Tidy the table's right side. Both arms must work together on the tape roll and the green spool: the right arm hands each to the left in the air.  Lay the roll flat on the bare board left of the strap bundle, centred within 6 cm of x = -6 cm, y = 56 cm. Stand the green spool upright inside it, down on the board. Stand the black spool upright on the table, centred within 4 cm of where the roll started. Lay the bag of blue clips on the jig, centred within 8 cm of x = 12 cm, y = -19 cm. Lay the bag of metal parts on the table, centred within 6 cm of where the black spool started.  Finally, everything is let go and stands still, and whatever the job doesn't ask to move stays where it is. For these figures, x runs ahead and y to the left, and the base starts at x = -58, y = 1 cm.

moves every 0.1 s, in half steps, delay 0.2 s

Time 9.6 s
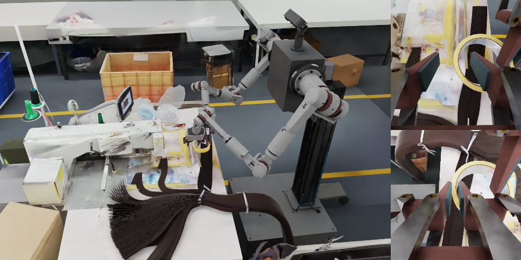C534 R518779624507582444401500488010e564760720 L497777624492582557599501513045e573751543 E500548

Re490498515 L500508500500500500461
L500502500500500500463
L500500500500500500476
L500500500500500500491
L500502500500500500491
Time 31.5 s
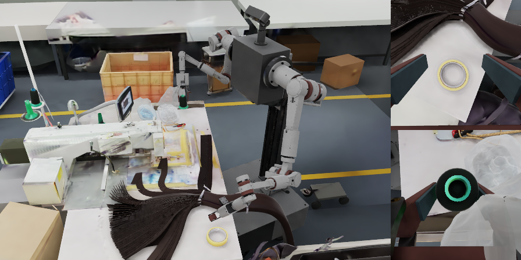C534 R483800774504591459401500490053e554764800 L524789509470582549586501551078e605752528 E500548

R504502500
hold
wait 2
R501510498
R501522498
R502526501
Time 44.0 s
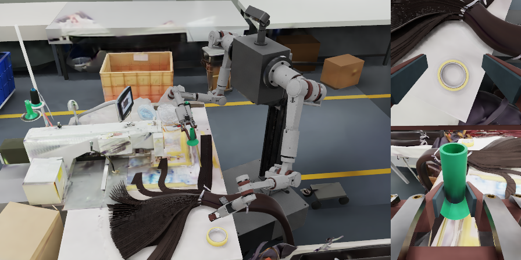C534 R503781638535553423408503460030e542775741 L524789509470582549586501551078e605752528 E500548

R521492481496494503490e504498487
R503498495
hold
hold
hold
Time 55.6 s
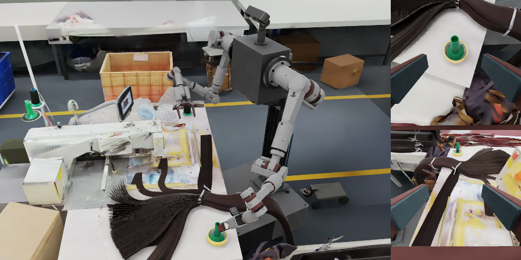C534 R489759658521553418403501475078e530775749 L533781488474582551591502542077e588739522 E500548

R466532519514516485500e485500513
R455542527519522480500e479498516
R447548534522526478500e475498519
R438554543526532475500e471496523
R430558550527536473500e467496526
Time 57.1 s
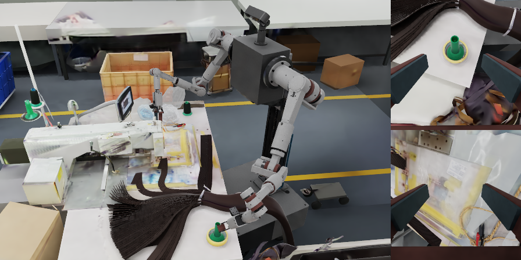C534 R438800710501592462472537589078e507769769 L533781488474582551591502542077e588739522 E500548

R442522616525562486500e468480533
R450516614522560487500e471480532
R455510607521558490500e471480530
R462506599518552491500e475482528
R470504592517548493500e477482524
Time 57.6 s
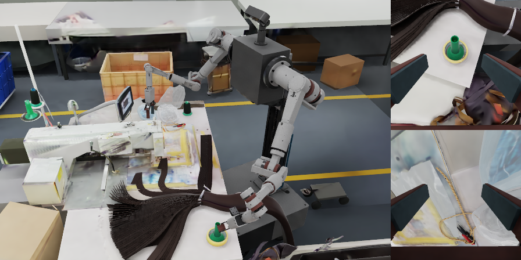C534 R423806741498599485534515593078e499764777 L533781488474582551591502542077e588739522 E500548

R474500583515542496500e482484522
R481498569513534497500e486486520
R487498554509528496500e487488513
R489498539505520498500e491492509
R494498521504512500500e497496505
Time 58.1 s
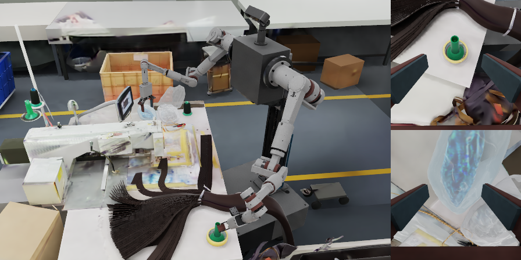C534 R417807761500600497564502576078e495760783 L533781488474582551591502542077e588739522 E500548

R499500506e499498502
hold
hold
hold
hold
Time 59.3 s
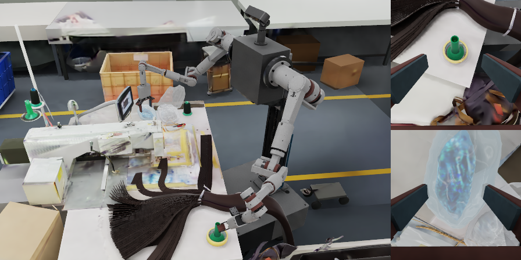C534 R413812765500600500572500569078e494760783 L533781488474582551591502542077e588739522 E500548

R500526500
R501526498500504500500
R503526499
R502522501501502498500
R500516500
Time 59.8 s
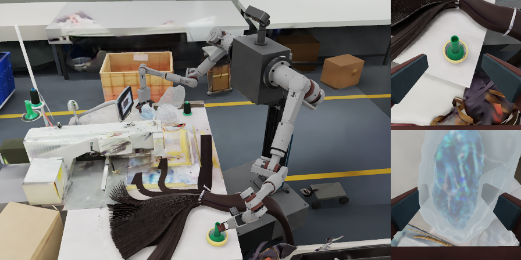C534 R413818765500600500574500567078e495761782 L533781488474582551591502542077e588739522 E500548

R500506500498502499460
R500502500500502500460
R500502500500500500460
R501500498500500500460
R500500500500500500460
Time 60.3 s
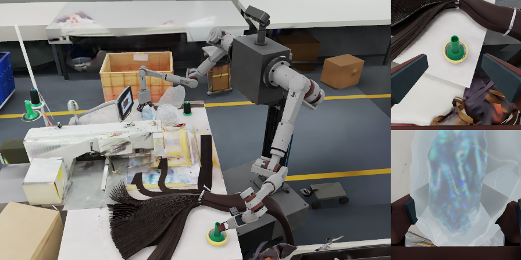C534 R413821765501600500575500566065e496761781 L533781488474582551591502542077e588739522 E500548

R500500500500500500460
R503490499
R503480499
R504468496
R511460492
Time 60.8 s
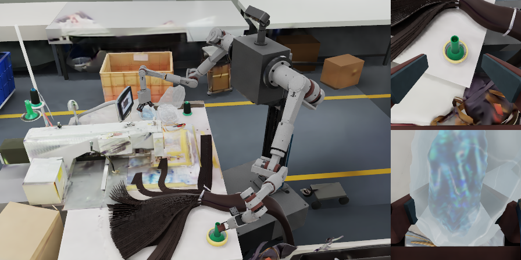C534 R414820765501600500575499566065e496761781 L533781488474582551591502542077e588739522 E500548

R519448485499492502490
R528442480499484502490
R537442476500476500490
R541444471500470500490
R538456474501476503490
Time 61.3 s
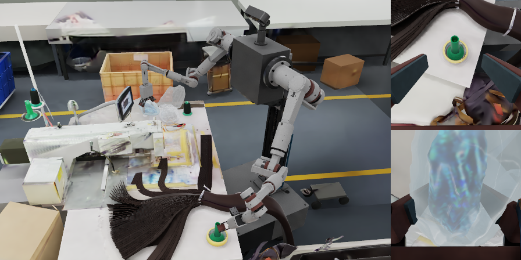C534 R421805760501600499567500574065e496761782 L533781488474582551591502542077e588739522 E500548

R534466477501482503490
R520484487500490500490
R504498497
hold
hold
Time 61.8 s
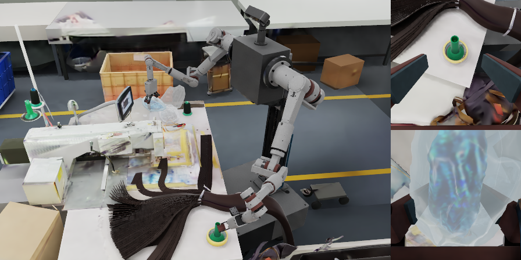C534 R427798755500600499556500583065e497762782 L533781488474582551591502542077e588739522 E500548

R511510470501496498490e502506483
R542536389503488495490e510522440
R582554299501478494490e525538392
R615546245499470497490e538540360
R631524239499468502490e543530354
R623502278497470505490e542518374
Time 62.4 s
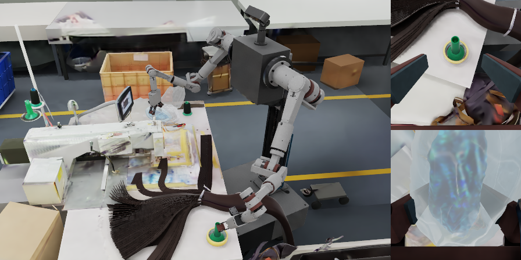C534 R444807719504600502544497590065e501766766 L532781488475582551591502542077e587739522 E500548

R583492360496480504490e528508420
R534494445497492501490e512502468
R506498492
hold
hold
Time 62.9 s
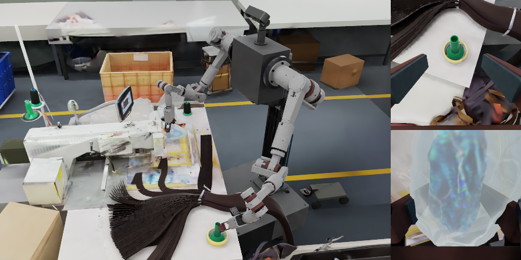C534 R462807687501600500530500595065e508770745 L533781488474582551591502542077e588739522 E500548

hold
R500510500
R500520500
R501522503
R501522503
R499524502
R501524503
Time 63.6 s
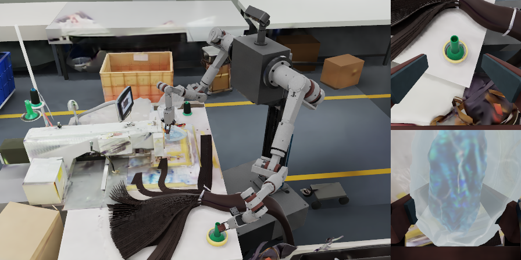C534 R461811687500600500530500595065e509771746 L533781488474582551591502542077e588739522 E500548

R501522503
R502520501
R502516501500502500490
R501512503
R501506503500500500515
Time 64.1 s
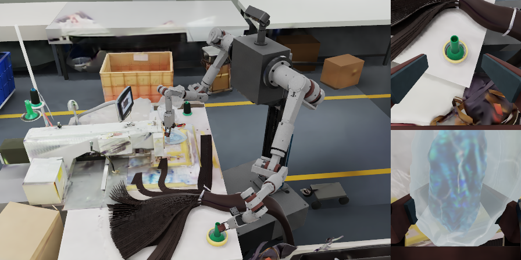C534 R461816687500600500530500595065e511771748 L533781488474582551591502542077e588739522 E500548

R500502500500500500515
R500500500500500500513
hold
hold
hold
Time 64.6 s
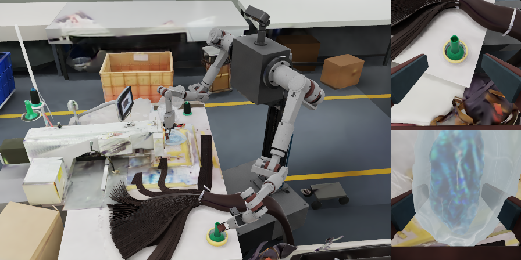C534 R461817687500600500531500595078e511772748 L533781488474582551591502542077e588739522 E500548

hold
R500492500
R500482500
R499468506
R499458511
R497446519500508500500
R496438527500514500500
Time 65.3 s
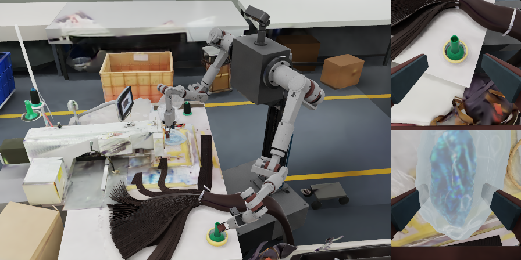C534 R461811689500600500531500595078e510771748 L533781488474582551591502542077e588739522 E500548

R494438539499518502500
R495440547499522502500
R496452545500520500500
R496464540500516500500
R496482522500508500500
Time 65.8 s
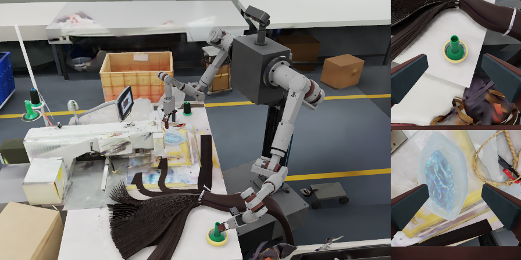C534 R461795700501600500547499588078e506770749 L533781488474582551591502542077e588739522 E500548

R497496505
hold
hold
R496506513498504499500e504502509
R481522551497512496500e515506532
R468540600498522495500e526510560
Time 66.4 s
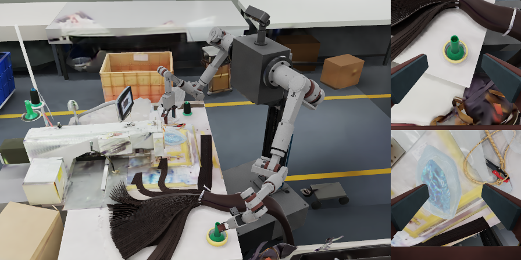C534 R460793704501600500551500586078e506770753 L533781488474582551591502542077e588739522 E500548

R460550648497532492500e534510584
R457552689498538495500e541506601
R461544713501540498500e545498607
R470532720504538502500e541492606
R479516702507532504500e538486593
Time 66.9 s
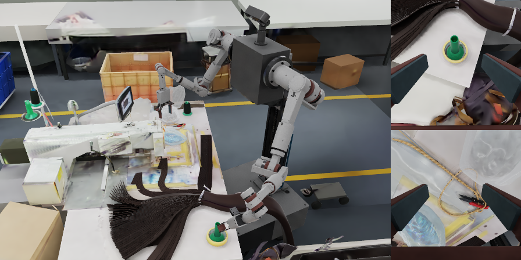C534 R450804739504600497571500570078e513771769 L533781488474582551591502542077e588739522 E500548

R489504665507524504500e528484574
R497500601503514504500e520490546
R501500538e508496515
R502500505
hold
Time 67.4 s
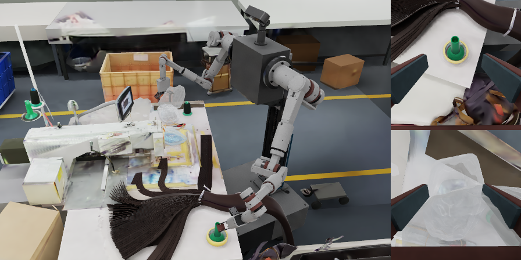C534 R445806781500600500585500552078e521768789 L532781488475582551591502542077e587739522 E500548

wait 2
R500512500
R499522502
R503526504
R504526502
R502526501
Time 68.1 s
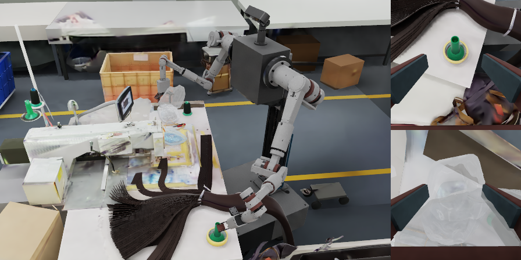C534 R445810781500600500585501552078e522768789 L533781488475582551591502542077e587739522 E500548

R501524503
R502524501
R502526501
R503526499
R504526497
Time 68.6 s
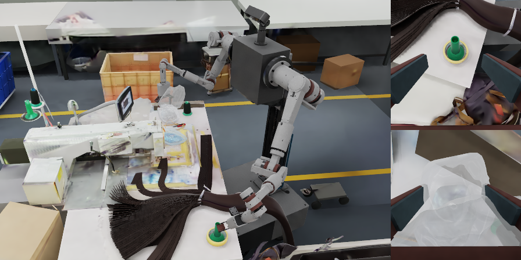C534 R445817781500600499585501552078e525769788 L533781488475582551591502542077e587739522 E500548

R506522492501502498500
R508520488
R511514483
R514506480
R513504478
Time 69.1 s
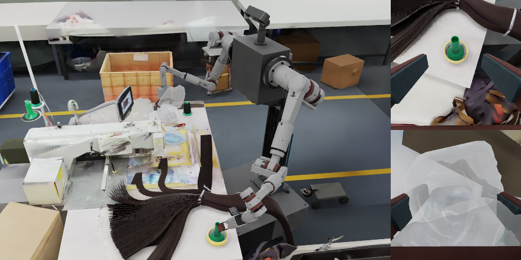C534 R447822779500600500586500551078e528770786 L533781488475582551591502542077e587739522 E500548

R513502478
R511500483
R509500487
R505500494500500500460
R501502498500500500460
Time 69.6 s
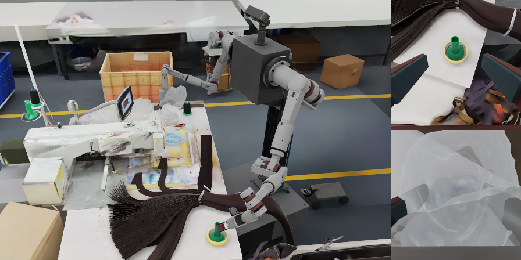C534 R449823774500600500586500551078e530771784 L533781488475582551591502542077e587739522 E500548

R500502500500500500460
R503502499500500500460
R501500498500502500460
R498488499
R498478499
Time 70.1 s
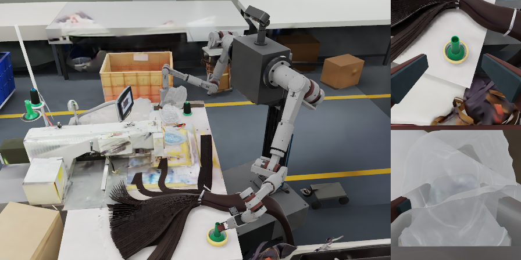C534 R450822774500600500585500552071e530771783 L532781488475582551591502542077e587739522 E500548

R481468497
R464460496
R447458494
R439458492
R462474495
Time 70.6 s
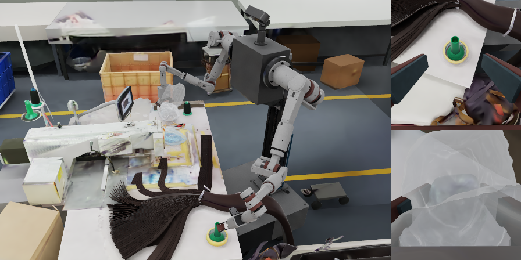C534 R444814773501600500586499551071e523770783 L532781488475582551591502542077e587739522 E500548

R488492496
hold
hold
hold
R493502501500502500490e494498499
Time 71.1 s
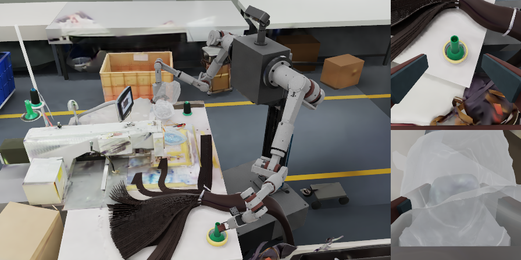C534 R439811772500600500586500551071e514768782 L533781488474582551591502542077e588739522 E500548

R472504502500512500490e479494496
R446508500500524500490e457490492
R421510501499532502490e441482488
R405508502499540502490e427476486
R393506505499546502490e414466484
R386504506497550501490e410458484
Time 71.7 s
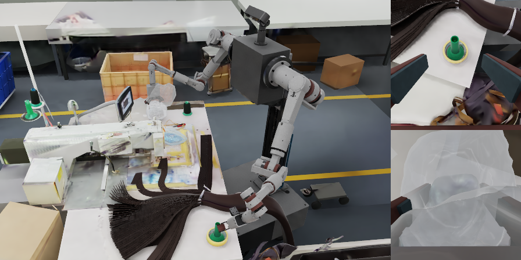C534 R423814772500600500596500527071e503764779 L533781488474582551591502542077e588739522 E500548

R386500508498554499490e407450485
R392494511500556500490e411444487
R399490514500554500490e416440489
R410490515500550500490e424438491
R424488514500546500490e434440494
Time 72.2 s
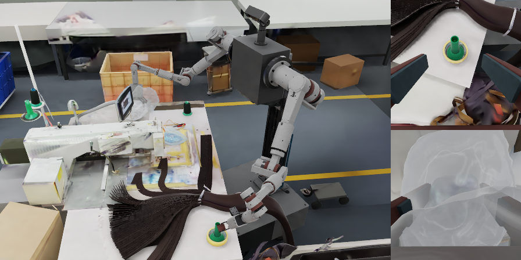C534 R394815775500600500597500475070e480752776 L533781488474582551591502542077e588739522 E500548

R440488513500542500490e446444496
R454486513500534500490e456452498
R469490509498524499490e470464498
R480494504500514500490e480478499
R494498499e494492499
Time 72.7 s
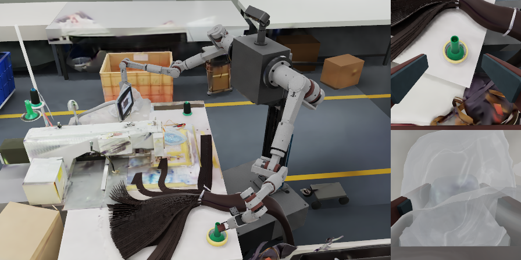C534 R379813779501600500581500442070e466739775 L533781488474582551591502542077e588739522 E500548

R499498502
hold
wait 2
R498510499
R498520499
R501524498
